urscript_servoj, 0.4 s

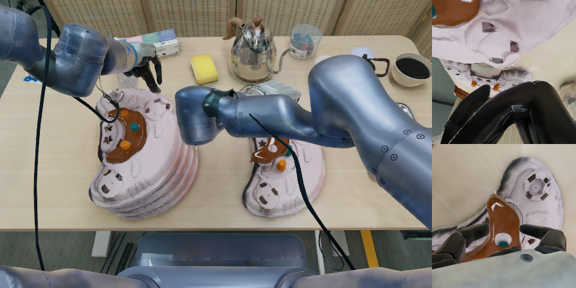R joints 93 -120 45 -52 27 104 -64, 435 -113 121, 7 7 -99, 78 -63 1, 38, tips 1 96 117, -10 127 142, -19 80 94, -33 81 77, -49 81 65. L joints -75 -64 -18 -97 -32 43 59, 474 149 187, -14 -54 -83, 98 4 -20, 31, tips 14 94 114, 36 120 138, 34 77 90, 45 78 69, 61 79 61. Camera 4 4 700, 52 1 -86, 1 -100 -1
servoj([1.6252, -2.0879, 0.7862, -0.9098, 0.4717, 1.8076, -1.1116]) # right
rq_move(157) # right
set_thumb([0.001, 0.096, 0.117]) # right
set_index([-0.010, 0.127, 0.142]) # right
set_middle([-0.019, 0.080, 0.094]) # right
set_ring([-0.033, 0.081, 0.077]) # right
set_little([-0.049, 0.081, 0.065]) # right
servoj([-1.3064, -1.1216, -0.3104, -1.7002, -0.5670, 0.7558, 1.0357]) # left
rq_move(176) # left
set_thumb([0.014, 0.094, 0.114]) # left
set_index([0.036, 0.120, 0.138]) # left
set_middle([0.034, 0.077, 0.090]) # left
set_ring([0.045, 0.078, 0.069]) # left
set_little([0.061, 0.079, 0.061]) # left

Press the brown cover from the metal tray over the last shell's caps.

servoj([1.5037, -2.1041, 0.6953, -0.9175, 0.4284, 1.7405, -1.0979]) # right
rq_move(255) # right
rq_move(162) # left
set_thumb([0.014, 0.095, 0.113]) # left
